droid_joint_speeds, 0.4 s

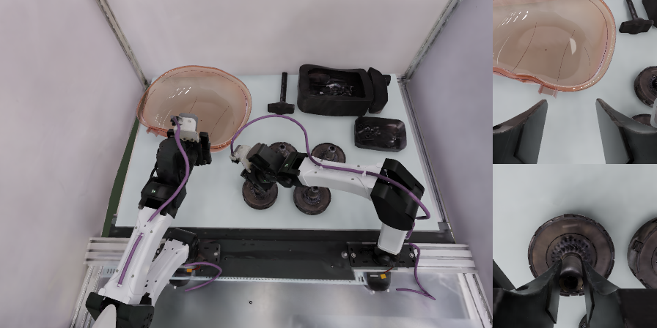R joints 60 107 76 -25 1 0, 222 83 88, 30 50 -82, 87 -50 1, 23. L joints -15 43 44 -21 -7 -2, 280 254 258, 94 -11 -33, -12 -99 0, 56. Camera -156 64 950, 46 6 -88, 2 -100 -6

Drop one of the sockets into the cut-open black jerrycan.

[0.01, -0.09, 0.33, -0.41, 0.01, -0.01, 1.00, 0.00, 0.00, 0.00, 0.00, 0.00, 0.00, 0.36]
